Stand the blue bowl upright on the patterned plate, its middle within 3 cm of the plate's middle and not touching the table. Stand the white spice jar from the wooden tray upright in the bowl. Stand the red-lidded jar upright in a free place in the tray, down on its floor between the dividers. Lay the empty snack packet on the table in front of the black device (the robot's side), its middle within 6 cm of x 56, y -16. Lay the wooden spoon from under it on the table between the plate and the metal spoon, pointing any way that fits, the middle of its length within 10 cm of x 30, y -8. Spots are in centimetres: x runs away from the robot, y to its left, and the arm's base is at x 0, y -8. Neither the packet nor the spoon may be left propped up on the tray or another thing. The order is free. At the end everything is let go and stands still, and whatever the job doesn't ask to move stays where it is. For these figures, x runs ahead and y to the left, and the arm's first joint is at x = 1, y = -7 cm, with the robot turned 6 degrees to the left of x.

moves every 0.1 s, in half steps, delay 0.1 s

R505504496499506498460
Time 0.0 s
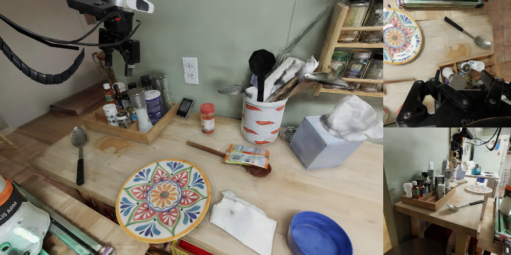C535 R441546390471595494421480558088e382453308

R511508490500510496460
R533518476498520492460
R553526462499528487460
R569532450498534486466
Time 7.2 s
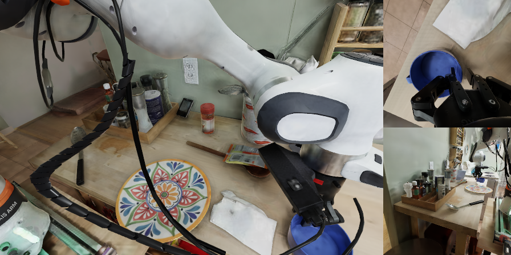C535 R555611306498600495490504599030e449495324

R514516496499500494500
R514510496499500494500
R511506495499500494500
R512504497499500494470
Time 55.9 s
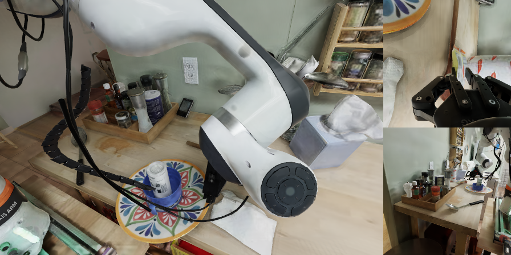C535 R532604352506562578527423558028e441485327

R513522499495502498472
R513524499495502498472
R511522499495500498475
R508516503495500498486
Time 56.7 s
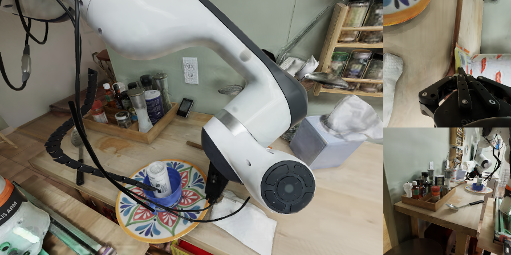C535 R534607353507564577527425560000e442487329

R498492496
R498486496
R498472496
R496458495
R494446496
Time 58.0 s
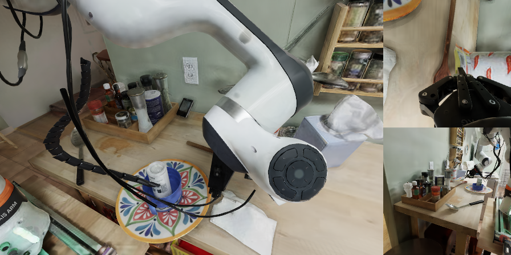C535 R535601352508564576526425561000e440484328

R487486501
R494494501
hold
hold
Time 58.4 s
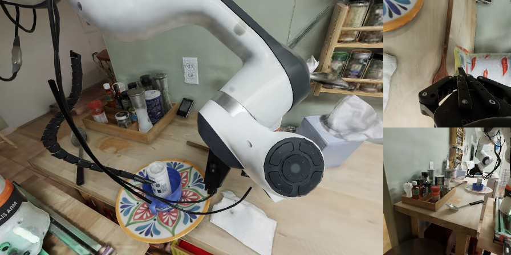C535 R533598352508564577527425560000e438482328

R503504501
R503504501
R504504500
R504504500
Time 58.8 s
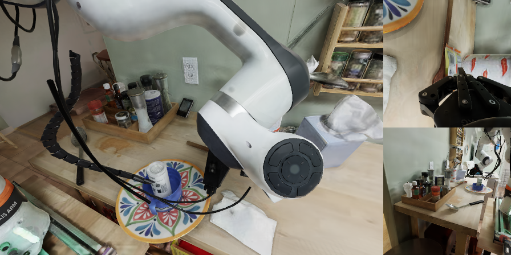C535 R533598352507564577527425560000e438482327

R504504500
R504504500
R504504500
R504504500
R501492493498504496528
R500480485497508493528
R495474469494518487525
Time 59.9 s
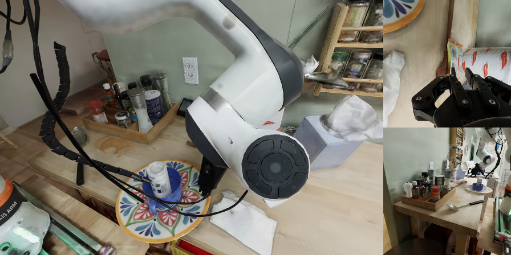C535 R534596347517566573529426560028e434478327

R483510501495522485500
R484514503496520486500
R486512502497518488500
R488508503497516488500
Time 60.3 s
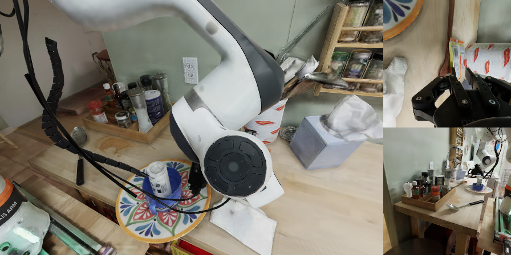C535 R533598347527566570531425559028e431475328

R492504506495516489500
R493502508495514489500
R492498506496512491500
R490494502497508493500
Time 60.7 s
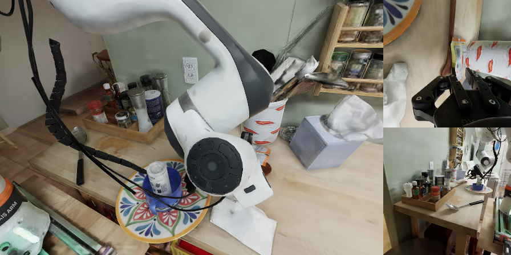C535 R533601348532566568533425557028e431475330

R490492498497506493500
R491490495497506493500
R494490496497506493500
R492490497497504495500
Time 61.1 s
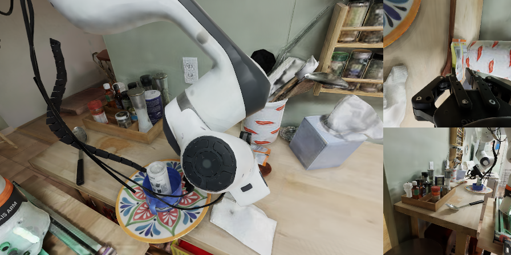C535 R532601348534566567533425558028e430475330

R491492500500504496500
R493492499
R497496499
hold
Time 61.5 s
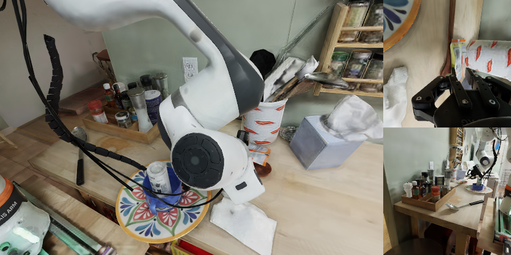C535 R531600348536566566532425557028e428473329

hold
R504502498
R504502498
R504502498
R504502498
R504502498
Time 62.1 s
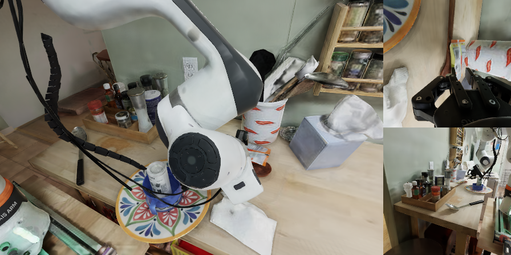C535 R531599348537566566532424557028e428473329

R504502500
R504502500
R503502501
R508512512500502500500
R513524523500504500500
R518532529
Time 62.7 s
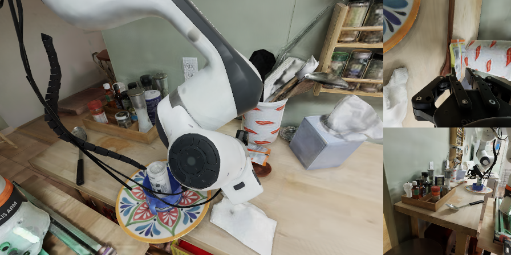C535 R531600349537565566533424556028e428473329

R520540528
R522540523
R520534515
R519528513
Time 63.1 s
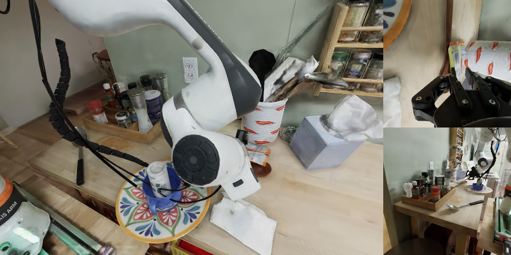C535 R532603353538564566533423555028e430475331

R518524511
R518524511
R515520508
R513522509
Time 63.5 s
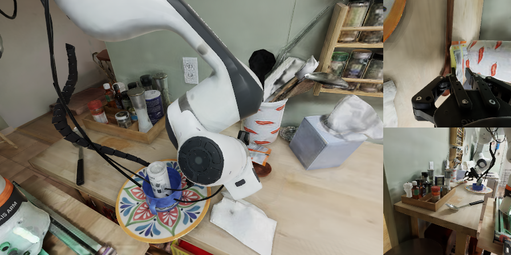C535 R534605355538564566533424555028e432477332

R513522509
R512518507
R510518507
R508514503
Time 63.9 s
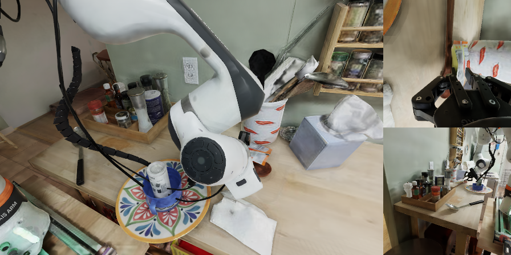C535 R535606356538564566533424555028e433478333

R507512501
R507512501496500500472
R507512501496500500472
R505510502496500500475
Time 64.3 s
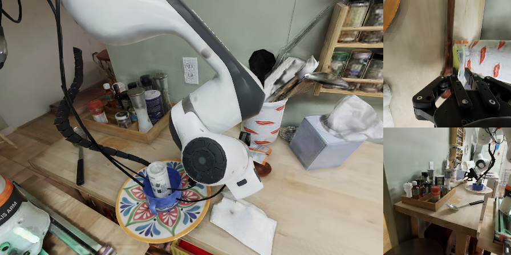C535 R535607356538565566533424555019e433479333

R504508503497500499485
R503506501497500499495
R499504498
R498504496
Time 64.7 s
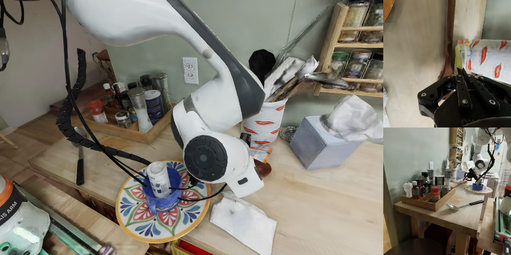C535 R536608357538565565533424556004e433479334

R497504495
R497504495
R497504495
R497504495
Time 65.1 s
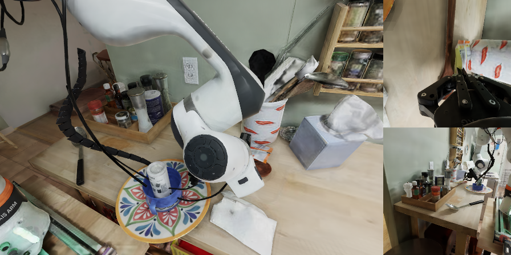C535 R536608357538565565533424557004e433479334

R498504496
R496504497
R496504497
R497504499
R497504499
R497504499
R497504499
R497502499
R497502499
R497502499
hold
R496494497
R494488496
R492472493
R490458489
R488446488
R485434492
R487436500
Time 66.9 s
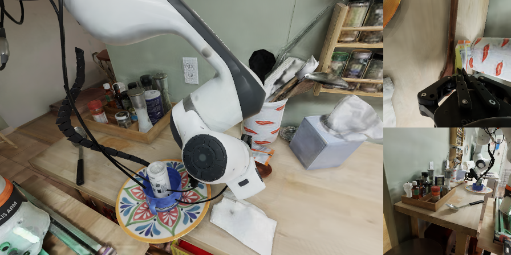C535 R536607354539567563533426558004e433479334

R488440508505500502496
R490448511506500504496
R489454514506500504496
R491458513506500504496
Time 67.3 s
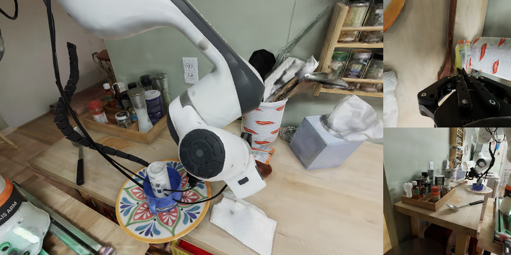C535 R536605353539567563532426559004e431477333

R493458512506500504496
R494460511505500502496
R494470507
R495484504
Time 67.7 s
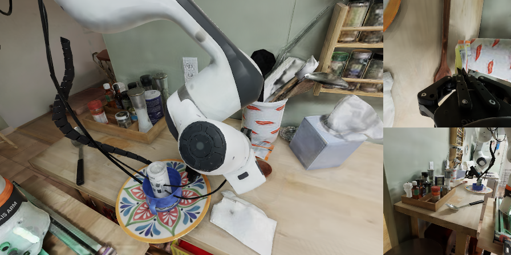C535 R535601354538567564533425558004e429475332

R496496502
R500506500
R502508499
R503508501
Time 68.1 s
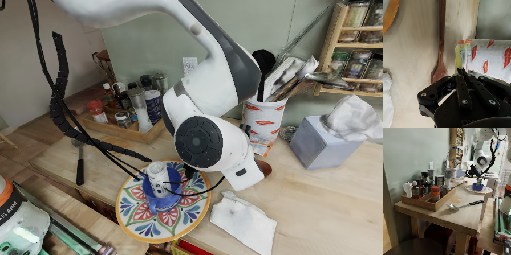C535 R534598354539566565533425557004e428473331

R504506500
R504506500
R504506500
R504506500
R504506500
R504504500
R505502502
R507500501
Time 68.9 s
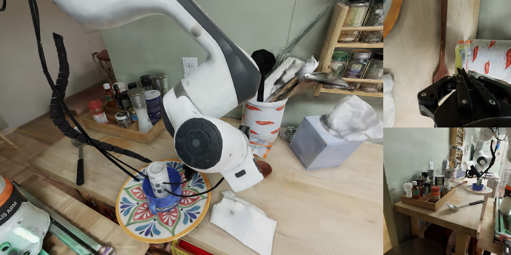C535 R534599354538566564534425557004e428474331

R507500501
R504500500
hold
hold
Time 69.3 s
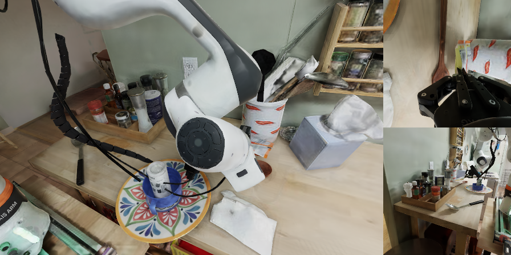C535 R535600354538566564533425557004e428474331

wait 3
R487484501
R477470502
R453456513
R430444524503498501496
R408440534501496502496
R396442538500496500496
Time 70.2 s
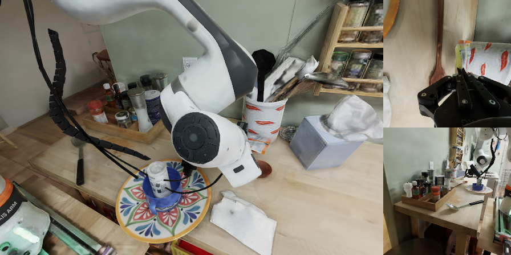C535 R532596357538566566532424557004e425471331

R391450540498496501496
R388458544498494501496
R389466545498492501496
R390472549497492499496
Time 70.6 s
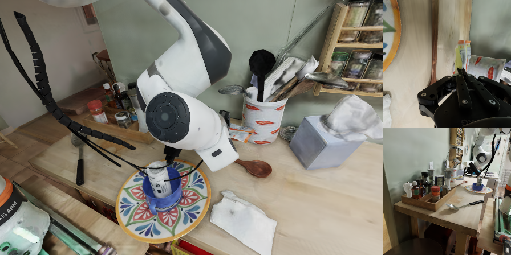C535 R520591364535565567532424557004e416465328

R396478551497490499496
R399482554498490496496
R405486556498490496496
R407490557497492495496
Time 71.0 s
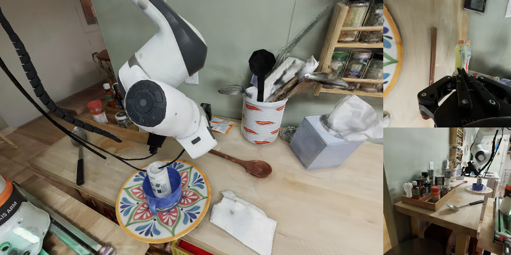C535 R507589373530566569529425559004e409461326

R413494559497492495496
R415498560497492495496
R418504560498492496496
R422510559498492496496
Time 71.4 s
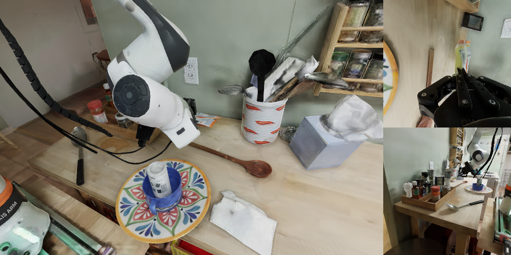C535 R496590383526566571526425561004e405460327

R425520557497494495496
R429526555497494495496
R440544546497496495496
R452556534496498495496
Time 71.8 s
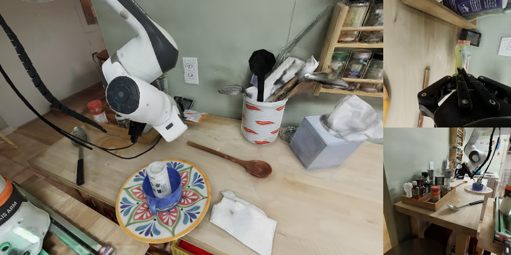C535 R486593394523565573522424561004e404460329

R468554517494500496496
R480556505
R493550499
R500544500
